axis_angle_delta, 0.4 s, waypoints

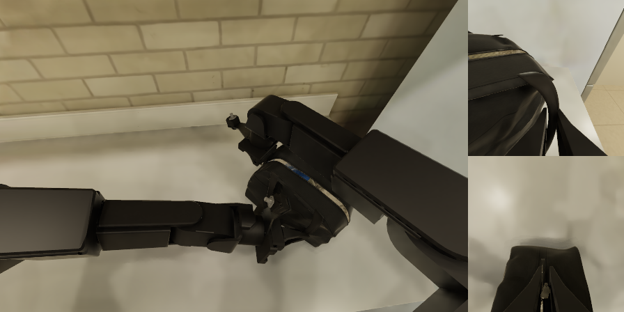R 686 -175 111, 3 2 -100, 71 -70 1, 8. L 476 -236 144, -4 -96 -26, -99 1 12, 10. Base. Camera 340 -92 569, 63 -4 -78, -5 -100 0

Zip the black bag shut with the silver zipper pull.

right position: -1.4 -1.3 4.1; rotation: 0.71 -0.70 -0.02 8.6; gripper: 0.1
left position: 1.0 0.4 0.1; rotation: -0.23 -0.11 0.97 1.3; gripper: 0.0
base: 0.0 0.0 0.0
